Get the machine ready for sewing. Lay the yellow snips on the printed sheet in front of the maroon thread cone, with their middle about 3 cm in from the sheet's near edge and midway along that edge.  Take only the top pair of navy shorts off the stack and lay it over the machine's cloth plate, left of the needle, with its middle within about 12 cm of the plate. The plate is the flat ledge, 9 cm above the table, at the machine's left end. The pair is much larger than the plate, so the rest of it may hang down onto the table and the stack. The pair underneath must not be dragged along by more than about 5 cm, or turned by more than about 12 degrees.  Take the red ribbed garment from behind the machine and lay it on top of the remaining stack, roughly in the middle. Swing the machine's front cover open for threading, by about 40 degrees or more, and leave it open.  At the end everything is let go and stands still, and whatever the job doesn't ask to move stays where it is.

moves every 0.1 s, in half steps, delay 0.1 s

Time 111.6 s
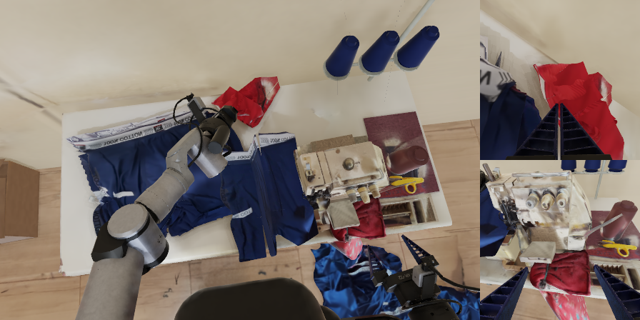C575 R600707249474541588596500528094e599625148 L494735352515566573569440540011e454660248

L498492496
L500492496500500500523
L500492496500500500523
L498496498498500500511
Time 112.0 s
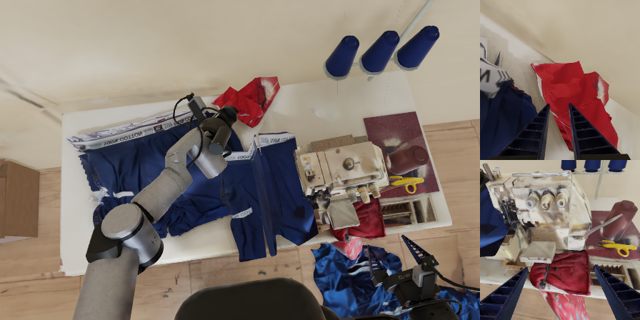C575 R600707249474541588596500528094e599625148 L495733351515566573569440540034e452660248

L498504500
L498508502
L500510498
L500510498500498500494
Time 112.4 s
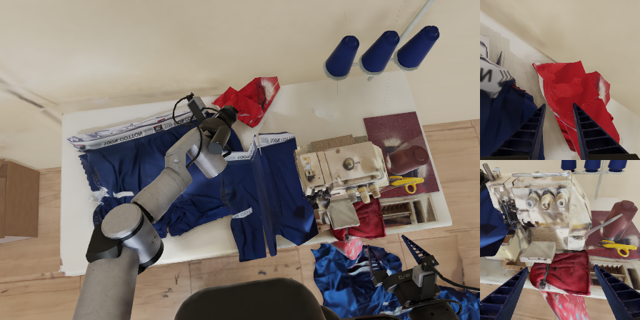C575 R600707249474541588596500528094e599625148 L495734351515567573569440540040e452660248

L498512500500498500494
L498514498
L494514497500500502494
L494516495498500502495
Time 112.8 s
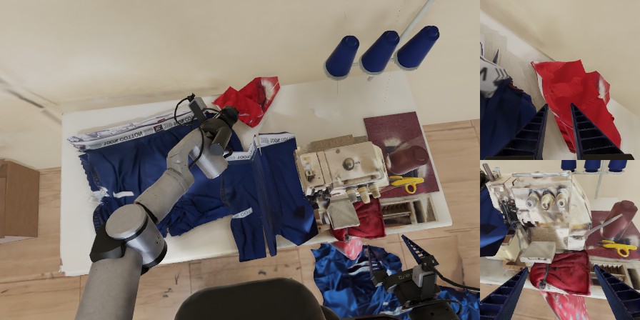C575 R600707249474541588596500528094e599625148 L495735351516566574568439540032e454660247

L494516495e506494503
L494516495
L492518495
L500500500500500500500
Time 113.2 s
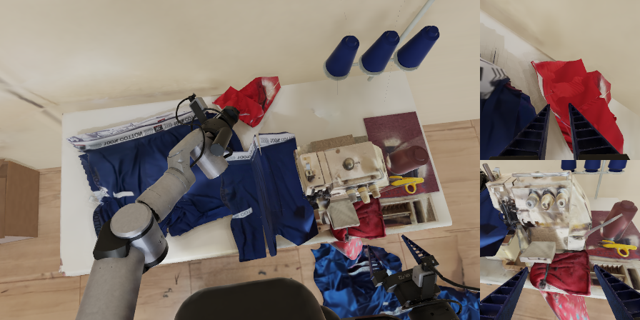C575 R600707249474541588596500528094e599625148 L496736352516566574569439539028e455659248

L500500500
hold
L498504500
L498502500500500500472
